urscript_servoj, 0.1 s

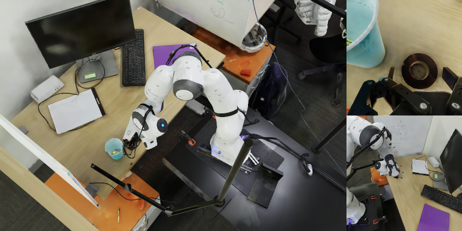R joints 23 29 12 -133 -153 161 -25, 413 317 20, 52 28 -81, 46 -89 -1, 87. Camera -263 709 1733, 31 -34 -89, -75 -66 0
servoj([0.3999, 0.5071, 0.2105, -2.3224, -2.6783, 2.8105, -0.4315])
rq_move(3)

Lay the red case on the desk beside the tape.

servoj([0.4208, 0.3690, 0.1883, -2.3893, -2.6107, 2.8716, -0.4755])
